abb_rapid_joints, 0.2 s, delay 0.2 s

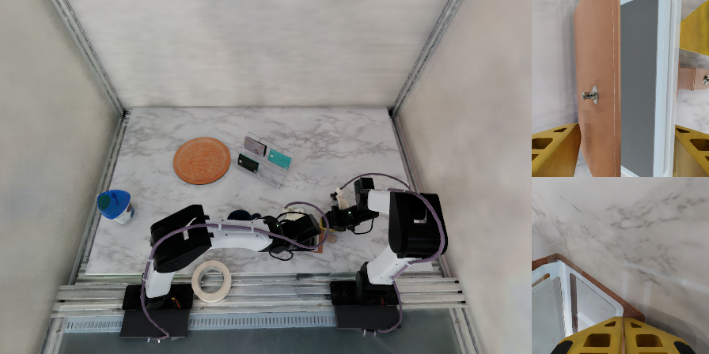R joints -2 94 35 -32 -41 -5, 219 -207 12, 2 65 -76, 1 -76 -65, 0. L joints -72 112 70 -18 -10 -64, 161 -126 42, 30 -41 -86, -16 -91 38, 51. Camera -160 16 970, 51 -3 -86, -2 -100 2
T_ROB_R: MoveAbsJ [-2.1,94.2,35.4,-32.3,-41.2,-4.7], vmax, fine, tool0;
T_ROB_R: g_MoveTo 0.0;
T_ROB_L: MoveAbsJ [-72.1,112.2,70.0,-18.5,-10.3,-64.3], vmax, fine, tool0;
T_ROB_L: g_MoveTo 51.0;

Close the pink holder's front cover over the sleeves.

T_ROB_R: MoveAbsJ [-3.8,96.2,40.4,-41.9,-38.9,-14.5], vmax, fine, tool0;
T_ROB_L: MoveAbsJ [-76.5,112.8,71.6,-11.8,-17.8,-72.1], vmax, fine, tool0;
T_ROB_L: g_MoveTo 50.5;
